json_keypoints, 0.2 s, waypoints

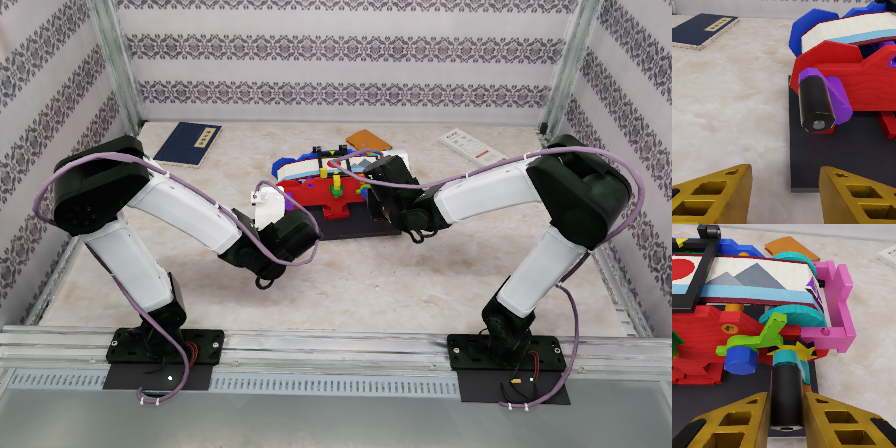R 294 -99 120, 86 10 -50, 12 -99 2, 16. L 233 133 93, 92 12 -36, 12 -99 -2, 33. Camera -534 -14 820, 73 2 -69, 2 -100 0
{"right": {"points": [190.8, -110.9, 179.3, 292.1, -81.4, 119.4, 296.5, -117.4, 120.2]}, "left": {"points": [122.4, 119.3, 136.2, 236.4, 106.9, 92.1, 230.1, 159.6, 93.0]}}

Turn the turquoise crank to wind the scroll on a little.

{"right": {"points": [190.8, -111.1, 179.3, 292.6, -85.2, 119.5, 296.2, -114.5, 120.2]}, "left": {"points": [122.3, 119.5, 136.2, 236.4, 106.7, 92.1, 230.1, 160.0, 93.0]}}
